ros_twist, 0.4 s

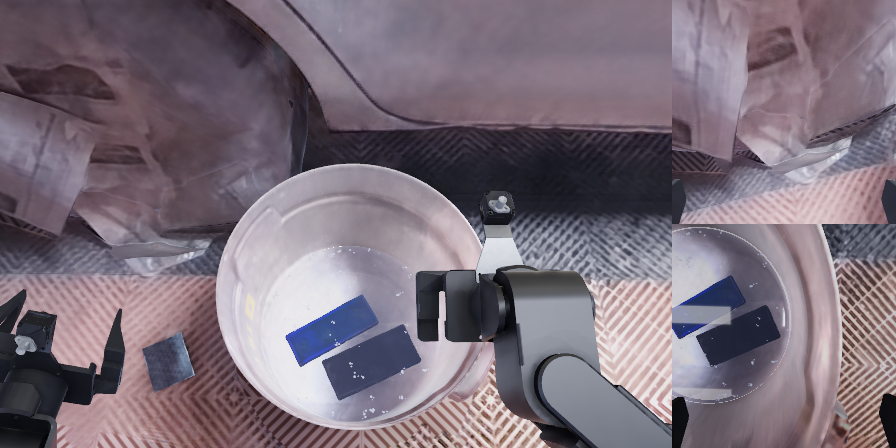R 447 -207 320, 30 5 -95, 4 -100 -4, 99. L 438 239 301, 93 2 -38, -11 -95 -31, 99. Camera 273 -62 896, 42 1 -91, 2 -100 0

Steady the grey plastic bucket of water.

right_twist: {linear: {x: -0.005, y: 0.002, z: -0.005}, angular: {x: 0.00, y: 0.00, z: 0.00}}
right_gripper: {position: 0.100}
left_twist: {linear: {x: 0.041, y: -0.051, z: 0.038}, angular: {x: -0.15, y: 0.02, z: 0.03}}
left_gripper: {position: 0.099}
